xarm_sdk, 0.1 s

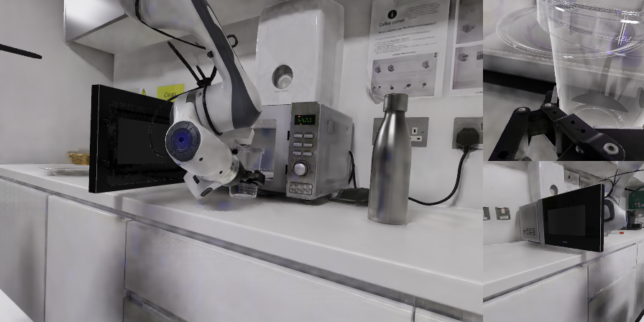R 632 2 39, 92 25 -30, 26 -96 0, 81. Camera -28 -469 131, 80 59 -4, 60 -80 5
arm.set_servo_cartesian([632.2, 2.0, 39.2, 179.3, -72.8, 16.0])
arm.set_gripper_position(782)

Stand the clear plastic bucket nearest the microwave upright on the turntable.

arm.set_servo_cartesian([621.3, 5.3, 64.9, 179.4, -72.9, 15.9])
arm.set_gripper_position(393)
